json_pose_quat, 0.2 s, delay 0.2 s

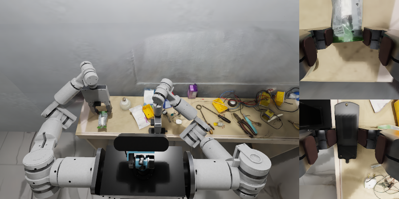R 356 -58 19, 0 0 -100, 100 0 0, 46. L 469 338 70, -14 1 -99, -2 100 1, 70. Camera -114 -38 1245, 51 3 -86, 2 -100 -2
{"right": {"position": [0.356, -0.058, 0.019], "rotation": [0.001, 0.709, 0.705, 0.001], "gripper": 0.046}, "left": {"position": [0.469, 0.338, 0.070], "rotation": [0.070, 0.011, -0.997, -0.003], "gripper": 0.070}}

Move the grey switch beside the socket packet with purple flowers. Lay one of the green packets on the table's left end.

{"right": {"position": [0.355, -0.058, 0.019], "rotation": [0.000, 0.708, 0.707, 0.003], "gripper": 0.045}, "left": {"position": [0.475, 0.362, 0.027], "rotation": [0.067, 0.007, -0.998, -0.004], "gripper": 0.069}}
